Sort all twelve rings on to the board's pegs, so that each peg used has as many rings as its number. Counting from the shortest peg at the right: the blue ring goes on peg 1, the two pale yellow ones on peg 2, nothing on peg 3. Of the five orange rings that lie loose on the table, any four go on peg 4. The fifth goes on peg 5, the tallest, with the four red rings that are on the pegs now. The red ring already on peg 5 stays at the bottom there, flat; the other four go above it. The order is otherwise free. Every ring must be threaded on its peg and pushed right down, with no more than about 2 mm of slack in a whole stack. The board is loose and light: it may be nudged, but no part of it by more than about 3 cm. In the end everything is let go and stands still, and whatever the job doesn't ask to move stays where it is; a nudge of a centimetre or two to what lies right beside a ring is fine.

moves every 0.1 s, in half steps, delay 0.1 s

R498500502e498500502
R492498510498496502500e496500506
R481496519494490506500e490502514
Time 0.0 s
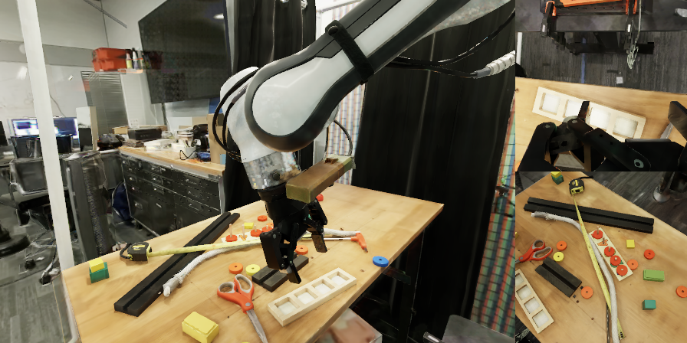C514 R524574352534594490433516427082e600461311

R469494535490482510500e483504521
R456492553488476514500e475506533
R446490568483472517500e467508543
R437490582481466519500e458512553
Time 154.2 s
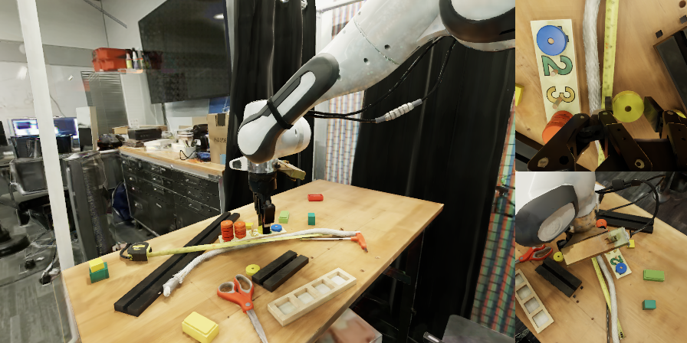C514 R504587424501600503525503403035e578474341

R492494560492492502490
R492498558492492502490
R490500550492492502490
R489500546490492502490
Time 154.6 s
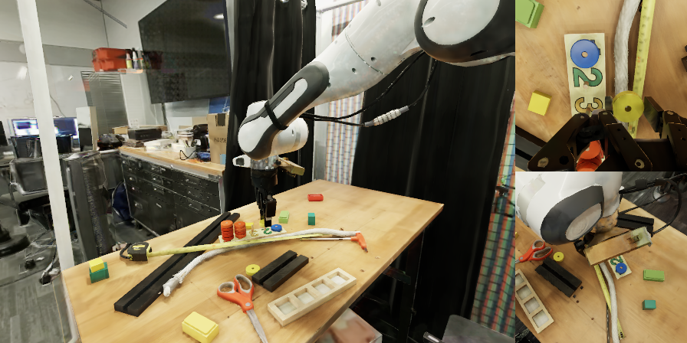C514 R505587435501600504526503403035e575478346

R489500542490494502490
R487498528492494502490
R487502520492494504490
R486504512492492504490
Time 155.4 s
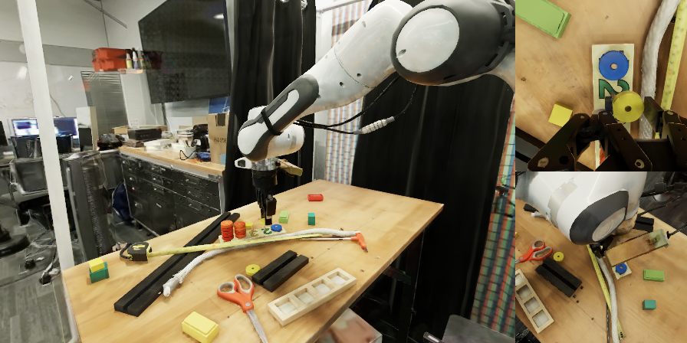C514 R506591443502600503527502404035e572483351

R488502508492494504490
R488500504492494504490
R486496498492494504490
R486492496492494504490
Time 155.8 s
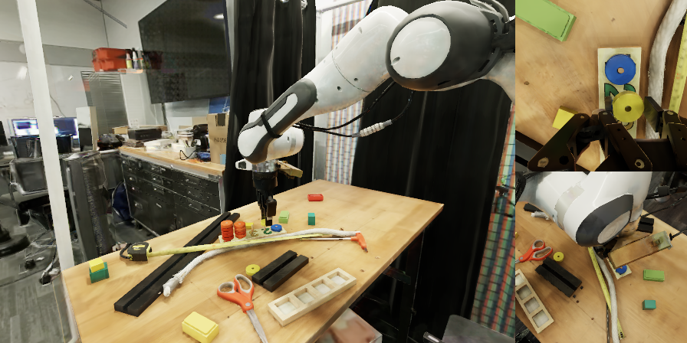C514 R506593445502600503527502404035e572485353

R486490494494494504490
R488490492492494504490
R488490492492494504490
R490492494494494502490
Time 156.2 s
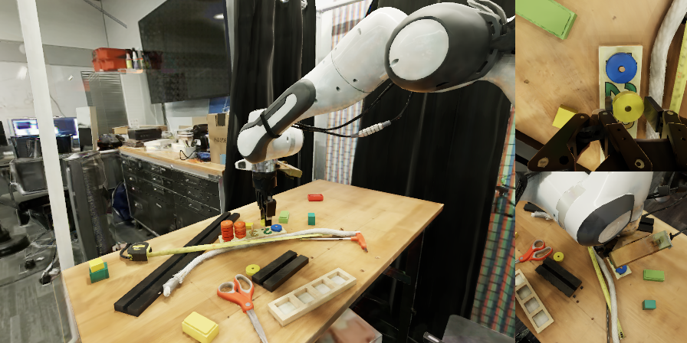C514 R505592444501600501528501404035e572485353

R494494498
hold
hold
hold
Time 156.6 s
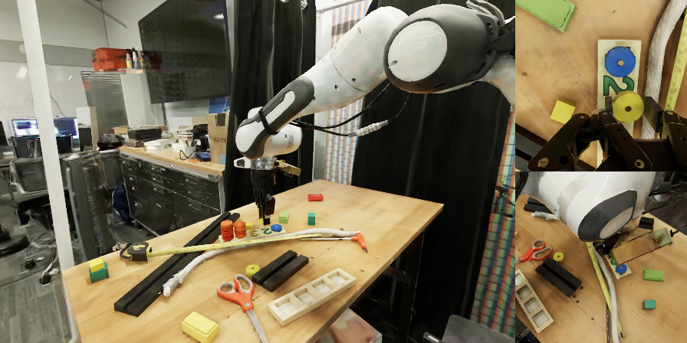C514 R504591444501600499530499405035e571485353

hold
R502504502
R502506504
R502508506
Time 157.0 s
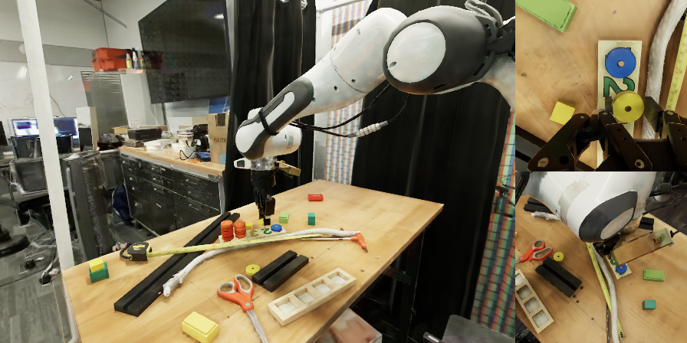C514 R505592444501600499530499405035e571486353

R502508508
R502508508
R500506508
R500504508
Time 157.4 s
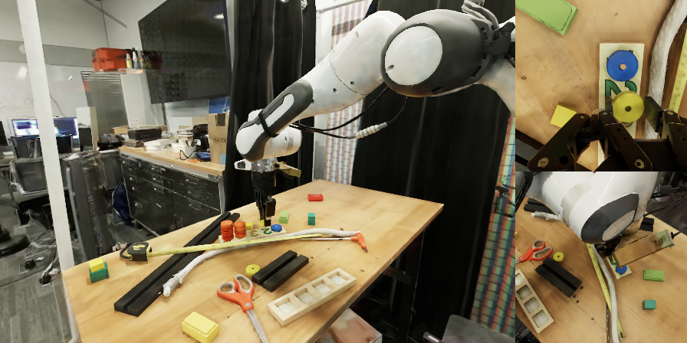C514 R505593445501600499530499405035e571487354

R500504506
R500502506
R498500504
hold
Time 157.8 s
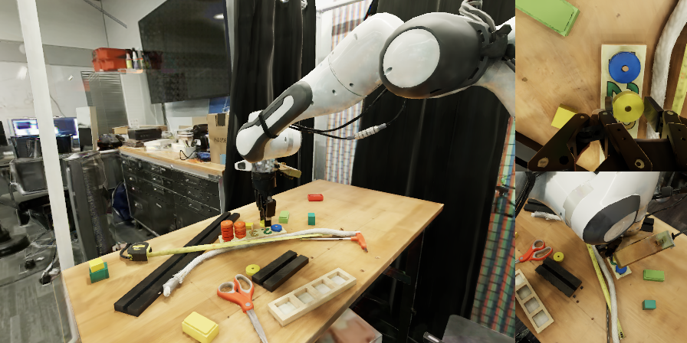C514 R505593445501600499530499405035e571487354

hold
R498502502
R498504502
R498506502
R498506504
R496506504
R496506504
R496508504
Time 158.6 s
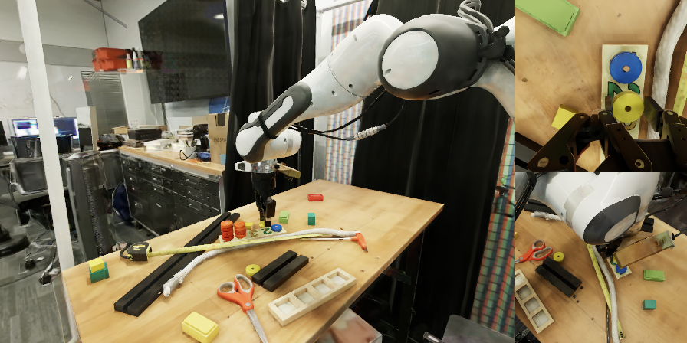C514 R505594446501600499530499405035e570488355

R496510504
R498516504
R498520504
R496516504
R498516504
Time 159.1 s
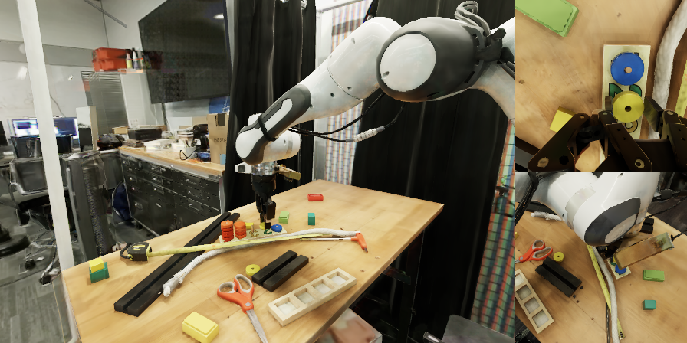C514 R505596445502600498530498404035e570488355

R500516504
R502514504
R504516502
R506518500
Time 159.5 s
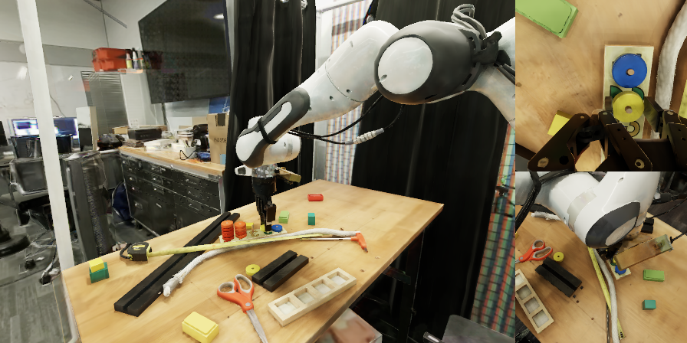C514 R505598446502600498530498404035e570489356

R506518498
R506514496
R504510496
R504506496
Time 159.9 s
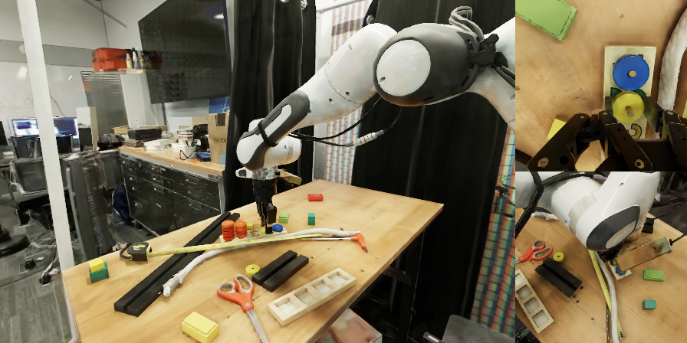C514 R506599446502600498530498404035e569489356

R504506496
R504506496
R504506496
R504506496
R504506494
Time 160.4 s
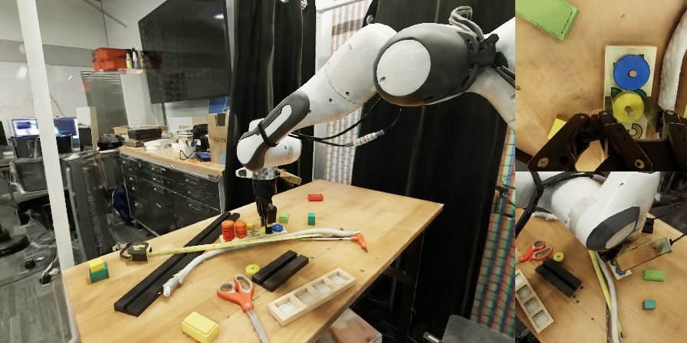C514 R506599446501600499530499404035e570489356

R504506494
R504506494
R504506494
R504506494
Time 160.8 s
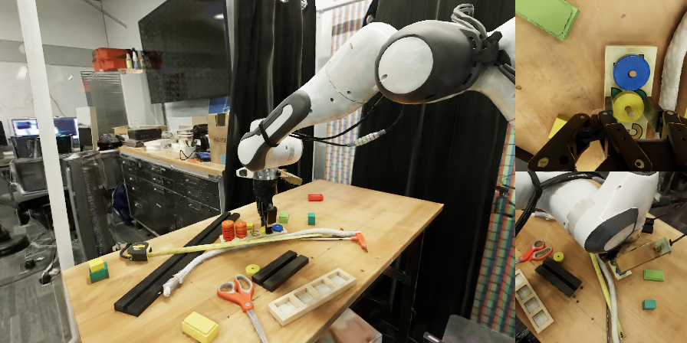C514 R506599446501600500529500404035e570489356

R504506494
R504504494500500500516
R504502494500500500516
R504500494500500500516
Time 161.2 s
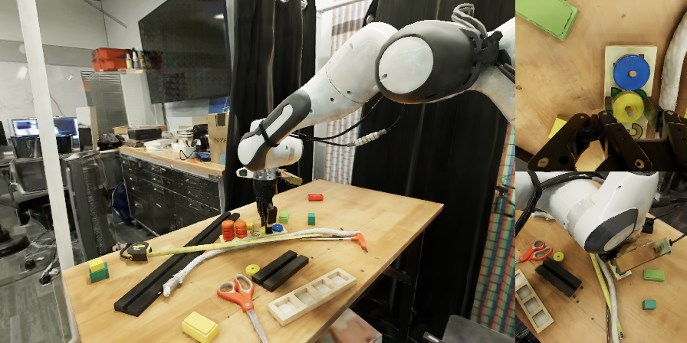C514 R506600446500600500529500404043e570489356

R502496496500500500509
R500476498
R500460498
R498438496500506500500
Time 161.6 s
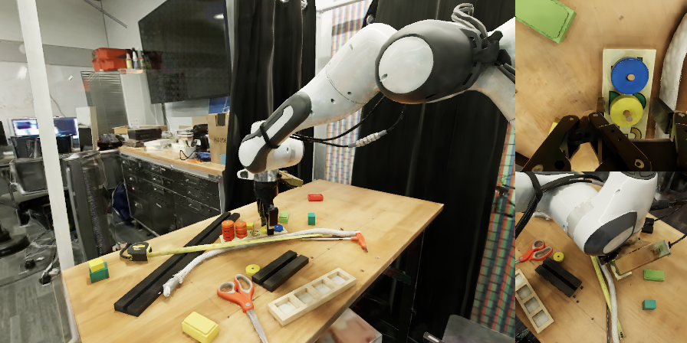C514 R506600446500600500529500404051e570488355

R498422492500514500500
R497422472498528498500
R495430454496542498500
R492446436496552496500
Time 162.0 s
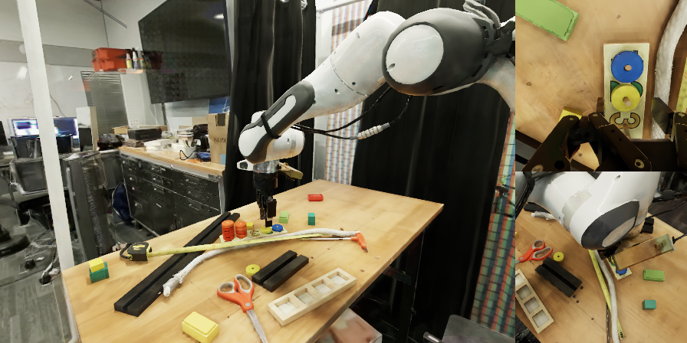C514 R504590445498600501518501402051e572484352

R491462422496556496500
R491474416496558496500
R493480414498558496500
R495484418498558496500
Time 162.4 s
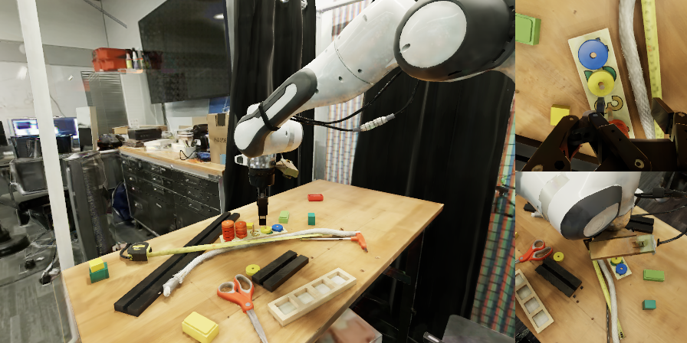C514 R502588435500600500494500400051e572481347

R495484422500558498500
R492484424502558498500
R492484426502560500500
R492484426502560500500
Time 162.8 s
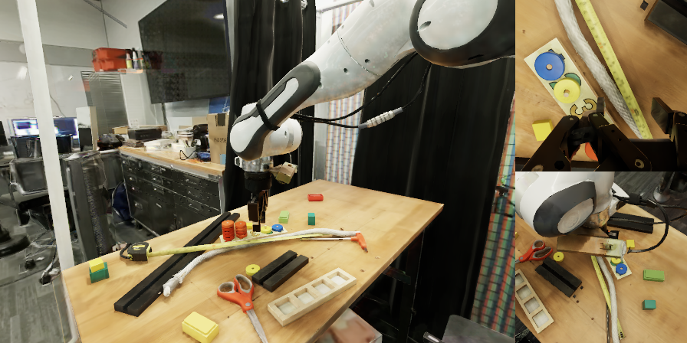C514 R499588424500600499464499407051e573477341

R492486426502560500500
R492486426502558500500
R492486426502558498500
R492486426502558498500
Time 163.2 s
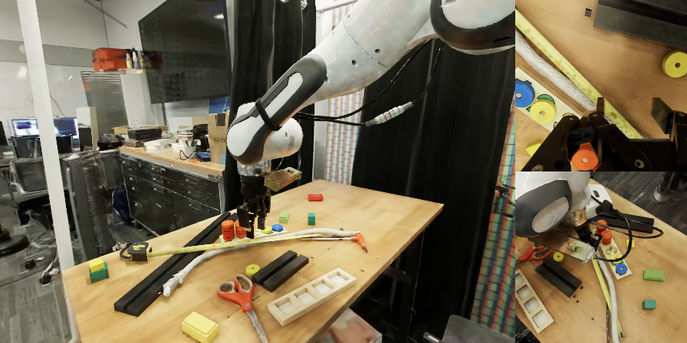C514 R497588413500600499440499420051e574474336

R492488428502558498500
R492494430502558498500
R494500432502558498500
R498512442502556498500
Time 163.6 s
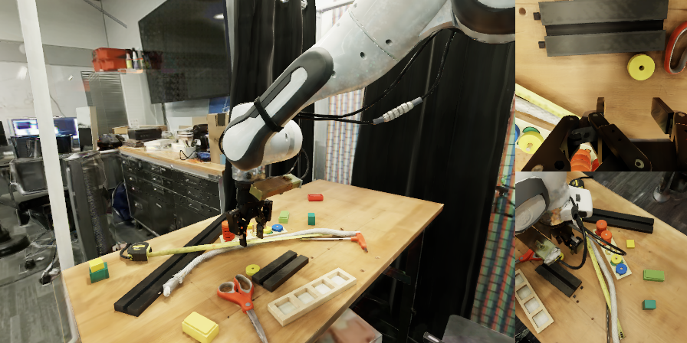C514 R494589404499600498422498437051e575472332

R499520454504550498500
R503518466504542498500
R505518480502528496500
R504516490502516496500
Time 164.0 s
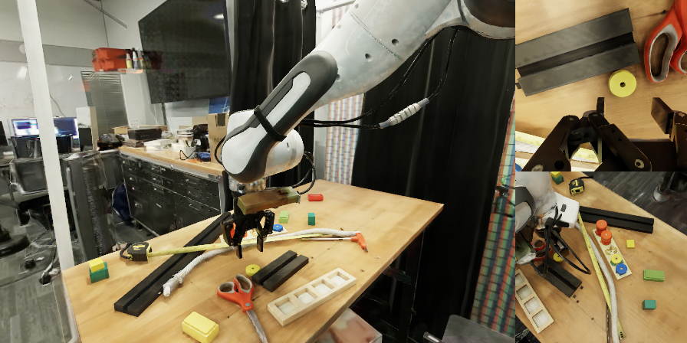C514 R494593398499600499411499454051e575472330

R502514496502510498500
R500514500504508498500
R498516500502508498500
R496518500502506498500
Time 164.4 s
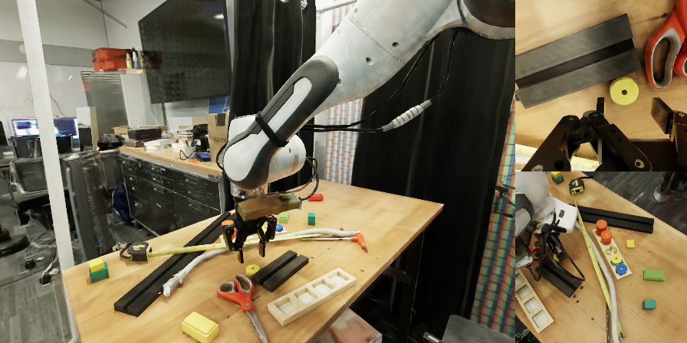C514 R495596398499600499410499455051e574472330

R496518500502506498500
R494514498502506498500
R494508498
R492502498
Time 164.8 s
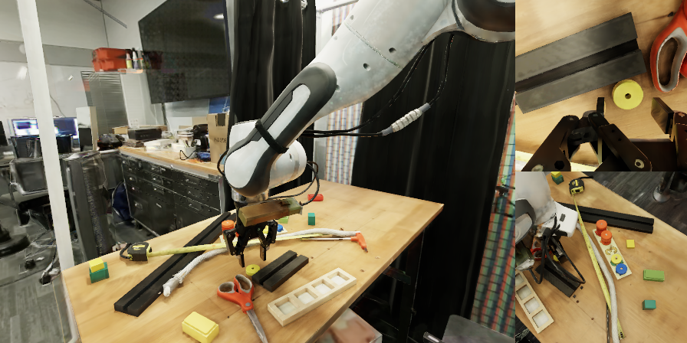C514 R495599398500600500410500456051e573473331

R492498498
R492498498
R492498498
R494498500
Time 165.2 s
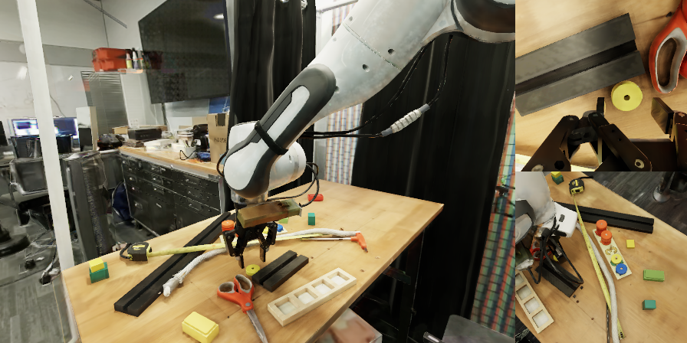C514 R494599397500600500410500457051e573473330

R496498504
R498498506
R500498506
R500500504
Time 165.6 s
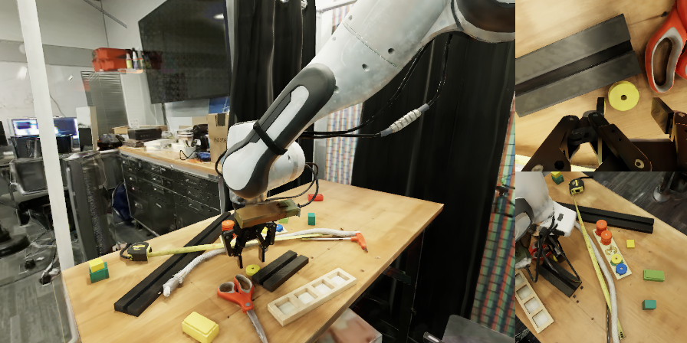C514 R494598397500600500409500458051e573473330

hold
hold
hold
hold
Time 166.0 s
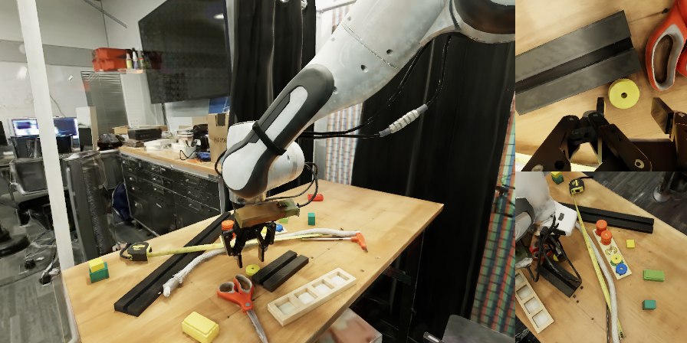C514 R494599398500600500409500458051e572473330

R502508502
R500516504
R500522504
R500526504
R498524504
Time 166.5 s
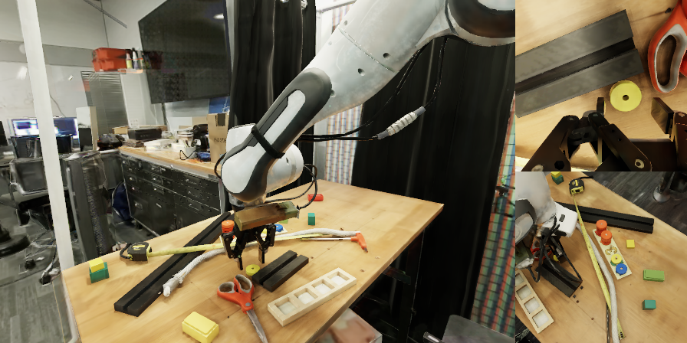C514 R494601398501600500409501458051e571474331

R498520504
R496516506
R494512504
R494506504500498504465
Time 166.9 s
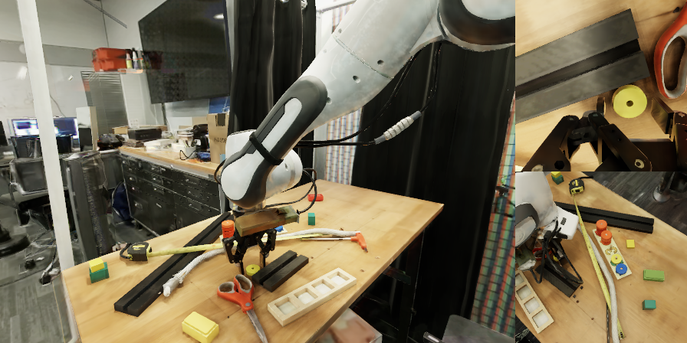C514 R495604398502600500409502458050e570475331

R494502504500498504465
R494502502500498504467
R498504500500500504477
R500504500500500504481
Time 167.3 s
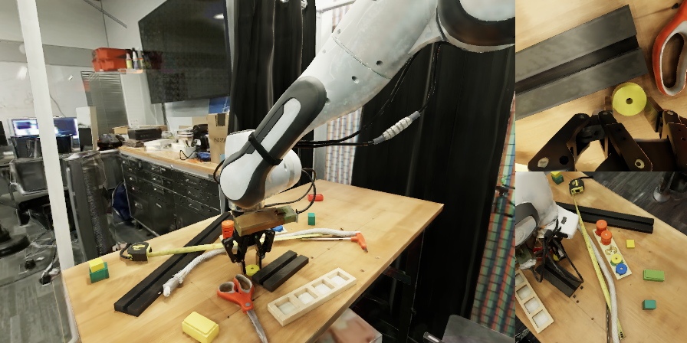C514 R494603398502600500409502458035e570475331

R500504500500500504481
R500492500500500504481
R500482498
R502456496
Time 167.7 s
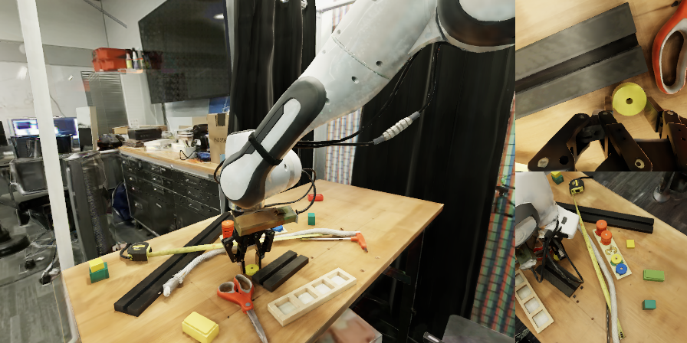C514 R494603399501600501409501458035e570475331

R502430496
R502412498498482502490
R508404498498466500490
R517414517498454498490
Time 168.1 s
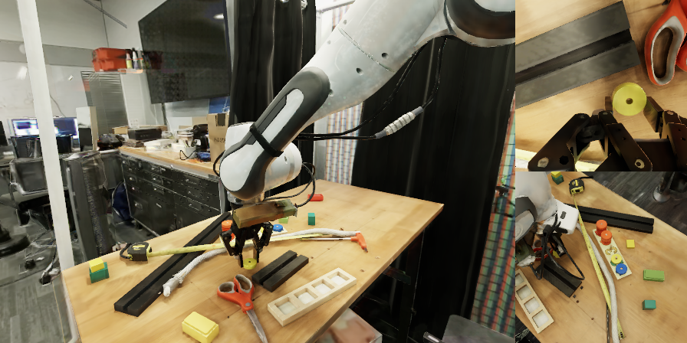C514 R492594400498600501413499451035e573473331

R525430533498448496490
R528450549498444494490
R528464559498442494490
R526476563500442494490
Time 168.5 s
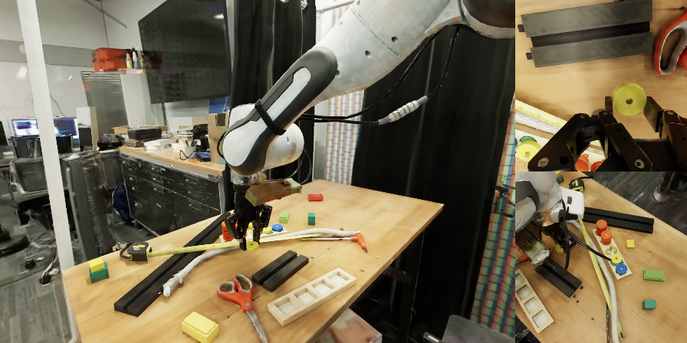C514 R495588406498600500427499432035e576472332

R520484567500442494490
R518490567500442494490
R514492568498442494490
R514492568498440494490
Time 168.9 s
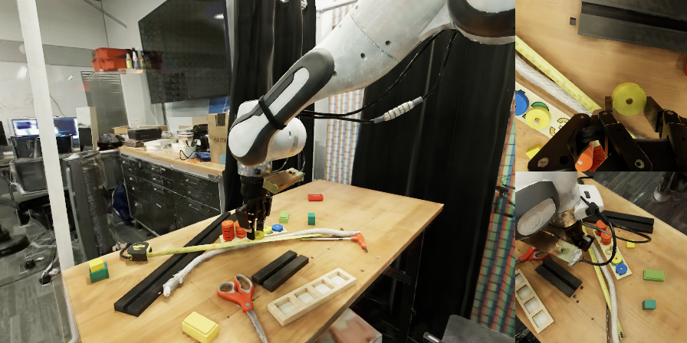C514 R498587416498600501449500414035e575473336

R512492568498440496490
R512492568498442496490
R510492568498442496490
R510492568498442496490
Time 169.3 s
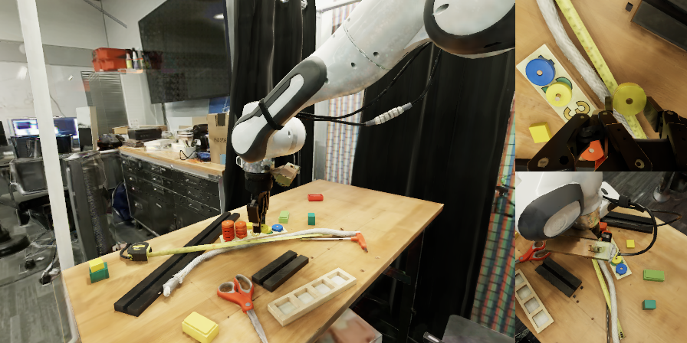C514 R501588426499600501476501403035e574476341

R508492568496442496490
R504492548496458496490
R503494544496462498490
R501494538498464498490
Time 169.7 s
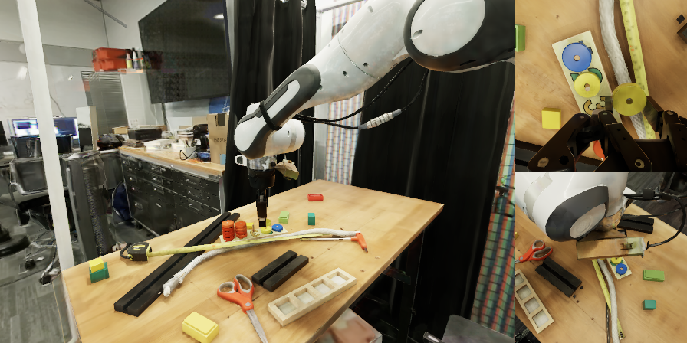C514 R503588435499600501499501400035e573480346

R501494536498464498490
R501492528498474498490
R501496522498478498490
R499498518496480496490
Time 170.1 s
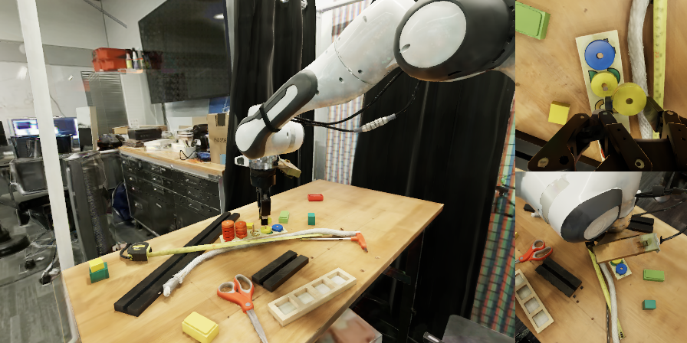C514 R503589440499600501513502401035e572482349

R500500514496480496490
R499502516498480498490
R501502516498480498490
R501502516498480498490
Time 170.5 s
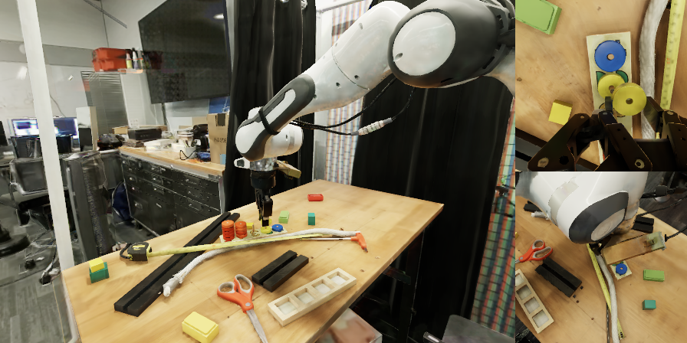C514 R504592442499600500523501403035e571484351

R502498514498484498490
R500492510500488498490
R498488506500492498490
R498486504
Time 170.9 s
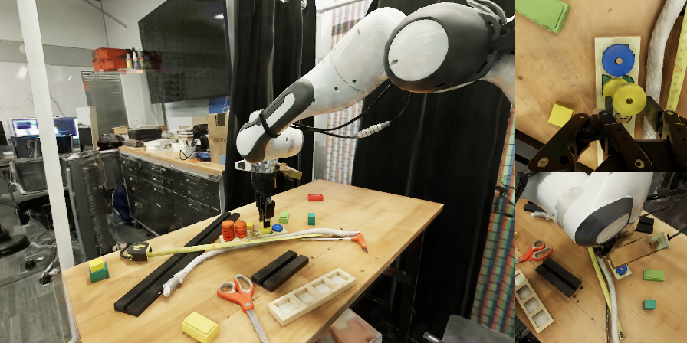C514 R504593443499600500527500404035e571485352

R498486504
R498486504
R500488504
R502492502
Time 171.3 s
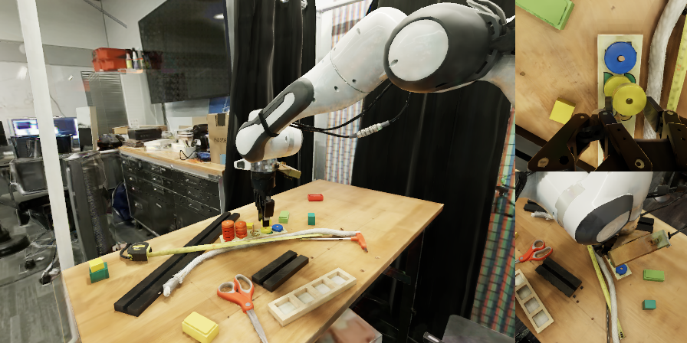C514 R504592444499600501528501404035e571485353

R502496500
hold
hold
hold
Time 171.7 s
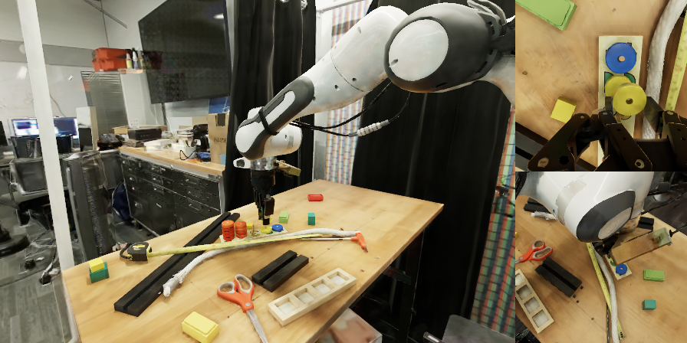C514 R504591444500600500529500404035e571485353

R500506502
R498508504
R498512506
R496512506
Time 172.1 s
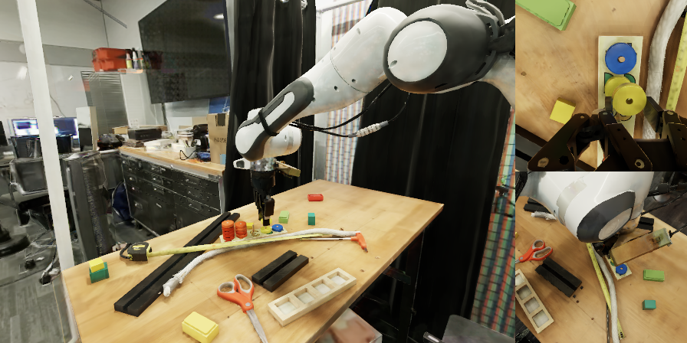C514 R504592444501600500529500404035e571486353

R496512506
R494510506
R496508506
R496506506
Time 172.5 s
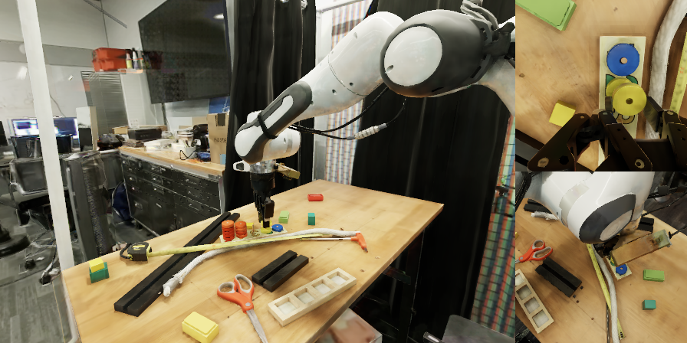C514 R504594444501600500529499404035e570487354

R496502504
R496500504
R496500504
R496500504
R496500502
R496500502
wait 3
R498504502
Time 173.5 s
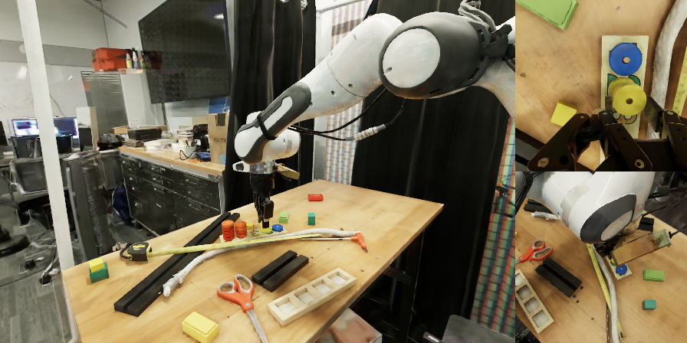C514 R503594445501600500529500404035e570487354

R496506500
R498506500
R498508500
R498506500
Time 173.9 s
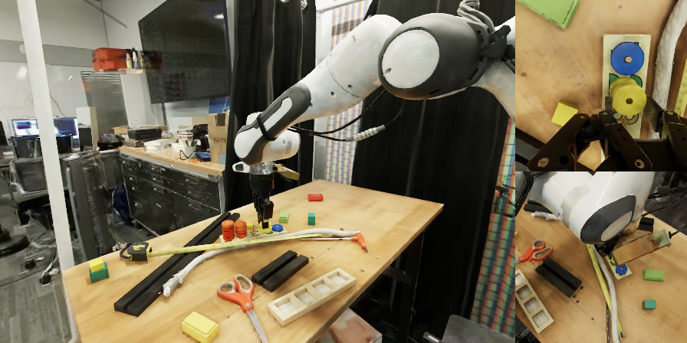C514 R503595445501600500529500404035e570487354

R498506502
R498506502
R498506502
R498512500
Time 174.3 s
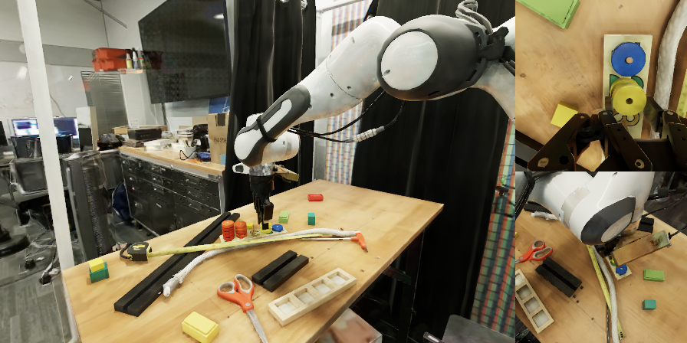C514 R503596445501600500529500404035e570488355

R498516500
R498518500
R498514498
R498508498
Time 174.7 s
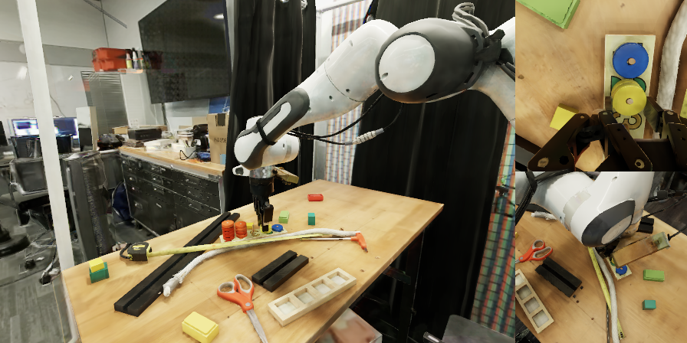C514 R503597445501600501529500404035e569488355

R498508498
R498508498
R498508498
R498508498
R498508498
R498508498
R498508498
R498506498498502500516
R498504498498502500516
R498500498498502500516
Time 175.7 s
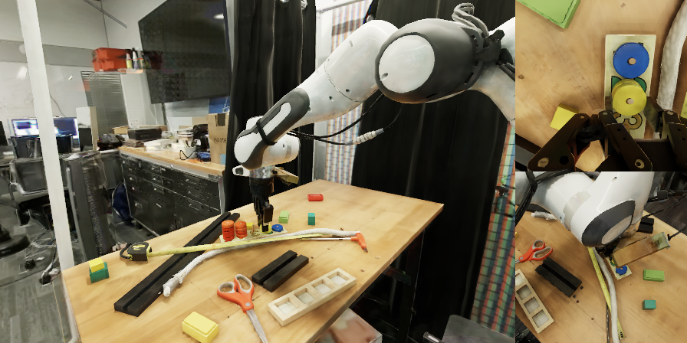C514 R503598445501600500529500404042e569489355

R500494500500500500509
R498472502
R498456502
R500428500
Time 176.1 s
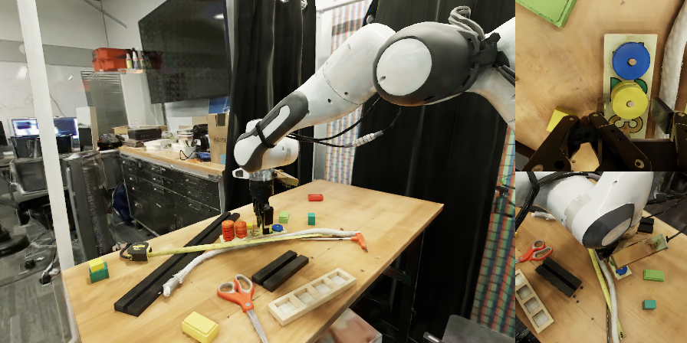C514 R502599445500600500529500404051e569489355

R502404496
R506372490498500498505
R508350486496502498505
R507348484
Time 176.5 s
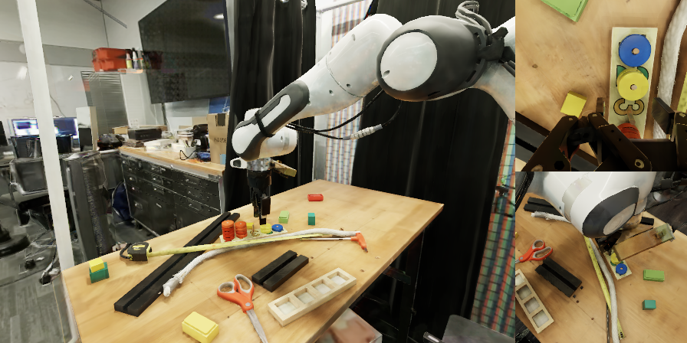C514 R500587447499600501529502404057e570487354

R505356484
R499380484498502496500
R493402484498502494500
R483430479498504494500
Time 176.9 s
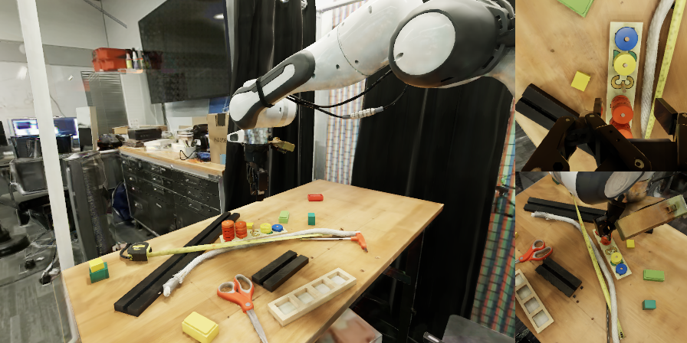C514 R498568446497600501531502405057e572484352

R475448479498504492500
R479464481498506492500
R480476485498506492500
R482484489500506492500
